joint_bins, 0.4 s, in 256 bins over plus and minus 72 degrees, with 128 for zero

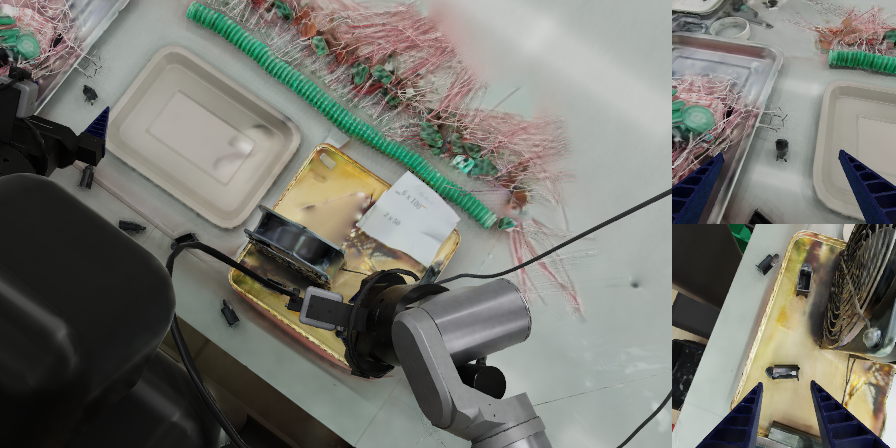R joints -35 -74 44 -127 95 -70 31, 224 -173 110, -17 39 -91, 92 39 0, 44. L joints -25 70 -99 -136 -42 95 -34, 246 309 74, 81 23 -55, 27 -96 0, 103. Camera 156 -201 1197, 14 10 -98, 58 -81 0

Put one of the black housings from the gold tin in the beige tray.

128 128 128 128 128 128 129 75 128 128 128 128 128 128 128 255
